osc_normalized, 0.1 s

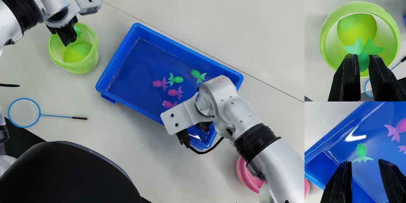R 270 -75 83, -7 6 -100, 64 77 0, 33. L 309 258 125, 0 -1 -100, -54 -84 1, 14. Camera 111 -44 744, 22 11 -97, 44 -90 0

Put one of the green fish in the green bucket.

[0.000, 0.000, 0.000, 0.000, 0.000, 0.000, 0.18, 0.000, 0.000, 0.000, 0.000, 0.000, 0.000, 0.77]
